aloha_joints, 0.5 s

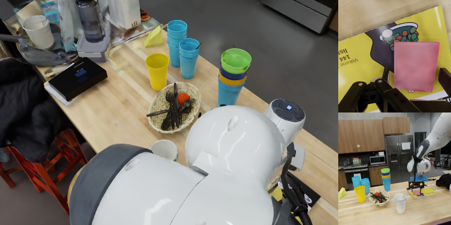R joints -12 -10 26 -153 10 146 28, 97 -403 22, 2 0 -100, 92 -39 2, 73. Camera -12 23 813, 46 -42 -78, -69 -73 -1
[-0.205, -0.171, 0.452, -2.672, 0.168, 2.541, 0.496, 0.83]

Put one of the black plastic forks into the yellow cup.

[-0.142, -0.298, 0.436, -2.645, 0.259, 2.436, 0.361, 0.85]
